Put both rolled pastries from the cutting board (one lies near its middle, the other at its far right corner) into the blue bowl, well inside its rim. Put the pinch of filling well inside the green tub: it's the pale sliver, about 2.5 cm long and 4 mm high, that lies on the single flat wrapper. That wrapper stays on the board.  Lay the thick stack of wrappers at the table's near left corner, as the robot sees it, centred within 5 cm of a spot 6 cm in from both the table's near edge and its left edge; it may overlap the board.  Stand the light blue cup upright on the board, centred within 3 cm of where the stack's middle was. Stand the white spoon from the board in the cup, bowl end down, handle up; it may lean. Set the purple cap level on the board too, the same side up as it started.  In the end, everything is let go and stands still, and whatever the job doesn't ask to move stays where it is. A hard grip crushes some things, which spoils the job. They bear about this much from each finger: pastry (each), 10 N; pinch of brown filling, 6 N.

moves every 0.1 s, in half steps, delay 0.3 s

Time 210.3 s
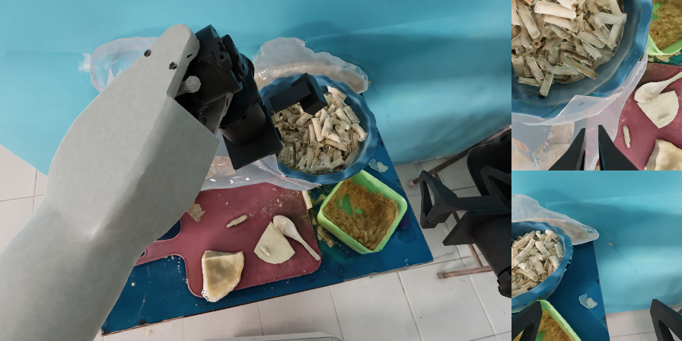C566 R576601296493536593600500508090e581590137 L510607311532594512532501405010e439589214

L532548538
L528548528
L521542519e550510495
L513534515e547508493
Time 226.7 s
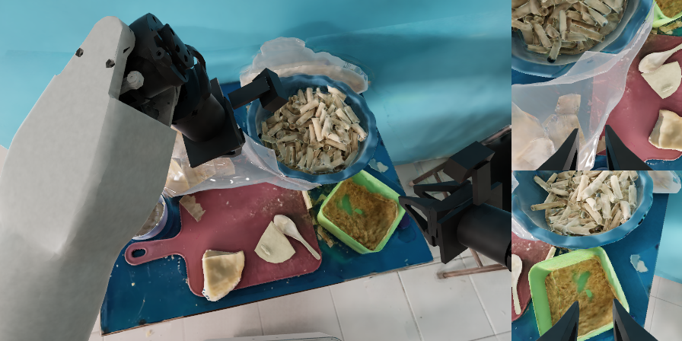C566 R559609289462571560585500553028e616588156 L491604304533594513533501405021e438593202

R483522487477470479500e694376676 L435506448500492498500
R481524483475468474500e683364693 L431508452500490498500
R473534478477470475500e655374690 L443508446500490496500
R466542474479474475500e620390677 L447508443500492494500e461488420
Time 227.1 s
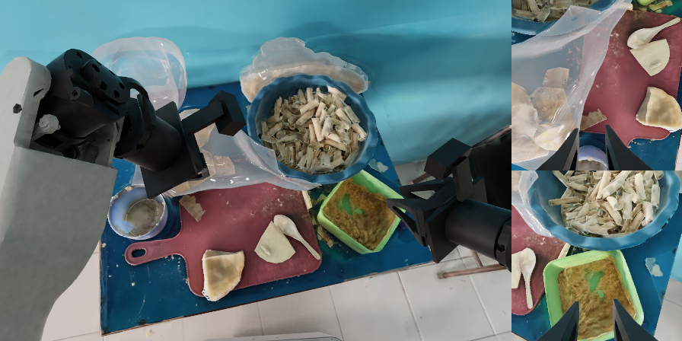C566 R554610288459574553580501560028e632581168 L479604294535592515538501407021e429592190

R460550470481478475500e586410661 L447510445500492494500e459484419
R450556467485484479500e550442629 L437512446500492498500
R438560464489490485500e518470601 L437512452502490498500
R428560464495494490500e493496578 L449514447502492494500
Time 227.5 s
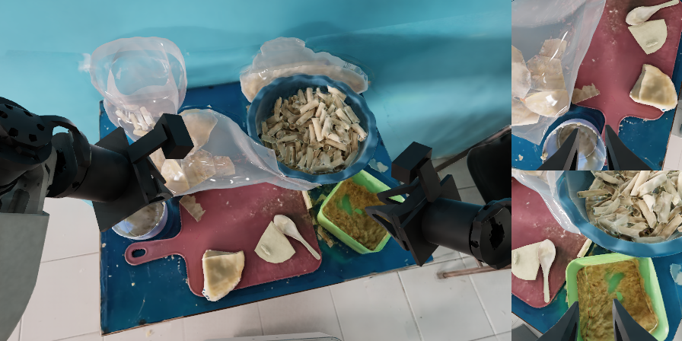C566 R547613285458580543572501569028e645574184 L469604285539590518543499410021e423591176

R443542477498498494500e492498560 L472514460e485486445
R443528483e480512539 L474516460498496496500e483484447
R442520493504502502500 L460514458500494496500
R436524492506504504500 L436510460504490498500
